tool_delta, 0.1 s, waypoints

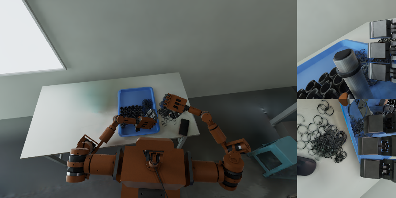R 172 1164 667, 10 99 12, 24 10 -97, 34, tips -132 -54 130, -138 -98 127, -109 -120 126, -87 -145 113. L -55 1330 709, -39 21 90, 88 -20 43, 51, tips -135 59 129, -144 116 128, -121 144 128, -95 167 116. Camera 1399, 0 83 56, 100 0 0

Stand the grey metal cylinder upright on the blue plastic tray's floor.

R500500500501501500499t500500500i500500500m500500500r500500500 L498499499488499503499t500501499i501499500m499501500r499501500
